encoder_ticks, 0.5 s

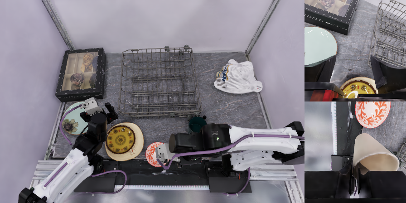R joints 88 68 70 -74 0 -10, 8 -97 195, 0 31 -95, 99 14 5, 7. L joints -27 30 13 -4 -39 -26, 250 281 132, 93 22 -30, 29 -94 20, 85. Camera -171 9 950, 50 4 -87, 1 -100 -4
3050,2822,2846,1207,2047,1938,7,1737,2393,2194,1999,1606,1752,85

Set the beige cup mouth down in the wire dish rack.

2521,2809,2928,1234,1613,1837,0,1871,2403,2334,1867,1978,1617,85
